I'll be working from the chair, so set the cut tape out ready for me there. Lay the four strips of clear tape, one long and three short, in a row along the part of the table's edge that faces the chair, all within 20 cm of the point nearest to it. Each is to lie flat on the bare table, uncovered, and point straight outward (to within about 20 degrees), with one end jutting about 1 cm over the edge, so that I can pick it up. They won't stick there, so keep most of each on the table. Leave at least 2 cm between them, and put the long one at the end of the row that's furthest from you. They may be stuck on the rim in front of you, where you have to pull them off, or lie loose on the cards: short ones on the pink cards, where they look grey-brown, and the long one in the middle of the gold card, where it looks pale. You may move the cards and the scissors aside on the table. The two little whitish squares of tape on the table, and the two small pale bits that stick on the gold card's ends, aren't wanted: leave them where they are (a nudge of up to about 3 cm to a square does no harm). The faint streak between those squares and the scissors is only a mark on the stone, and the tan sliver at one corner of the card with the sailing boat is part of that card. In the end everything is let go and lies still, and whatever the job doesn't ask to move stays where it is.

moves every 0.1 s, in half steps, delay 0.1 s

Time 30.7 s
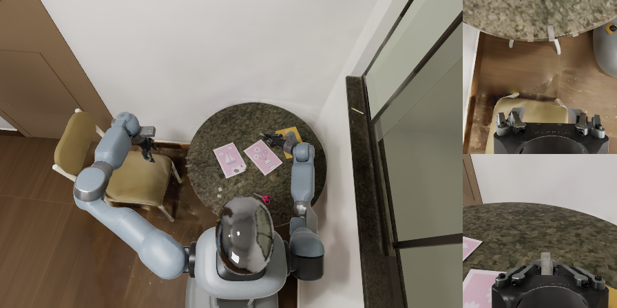C562 R539830456441553561572500569014e575799320 L404819414517599500500500400069e383717329

R362490503500480500490
R361488499502478501490
R364492496502478501490e476482534
R365494492500478500490e481480534
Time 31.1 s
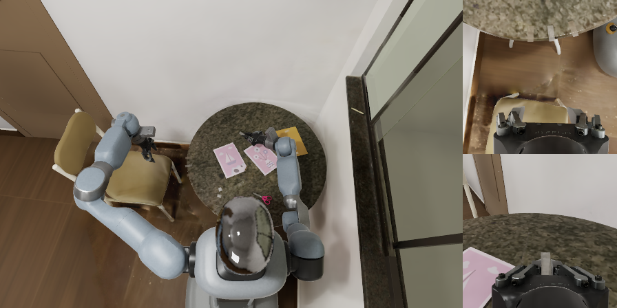C562 R510829456432553551561501579014e567797327 L404819414517599500500500400069e383717329

R366496490502478499490
R363494484502478501490
R366498479500478500490
R368498474500478500490e473472537
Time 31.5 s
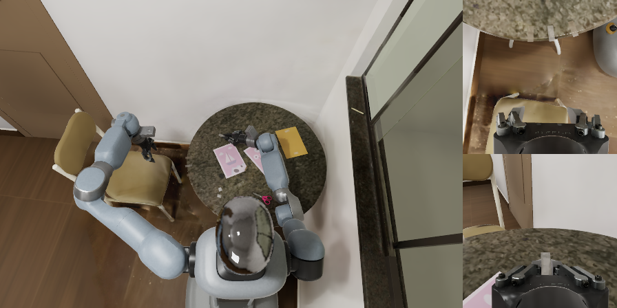C562 R482830452425553540548500588014e560792333 L404819414517599500500500400069e383717329

R369498468501478502490e477468537
R381510461501478498490
R379510453500476500490
R404516454500480500490
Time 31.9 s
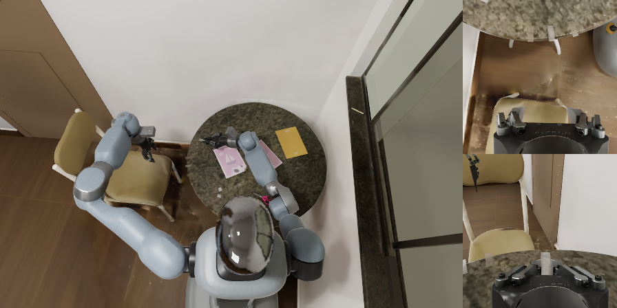C562 R454830443418551527532502595014e555786340 L404819414517599500500500400069e383717329

R437528459501484496490
R465536470501488498490
R485536483501492498490
R498524494
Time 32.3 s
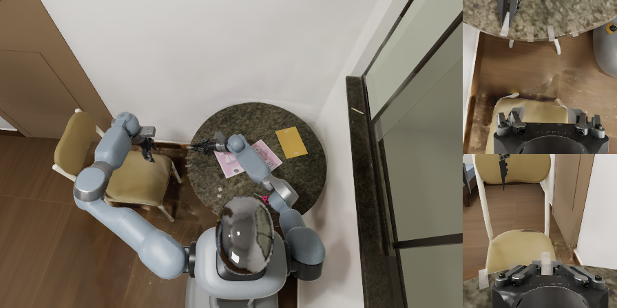C562 R444837435417552519523501597014e554781345 L404819414517599500500500400069e383717329

R503506503
R502494506
R502494506
R502494506
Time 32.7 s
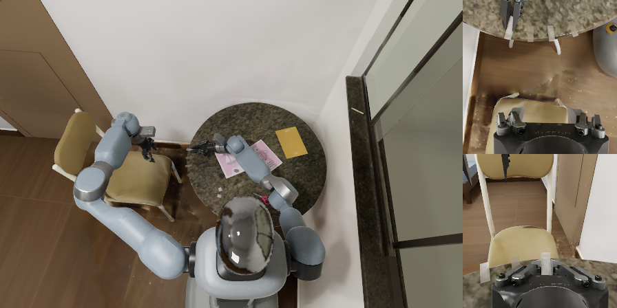C562 R444838435418553519523501597014e555780346 L404819414517599500500500400069e383717329

R501494504
R503496503
hold
hold
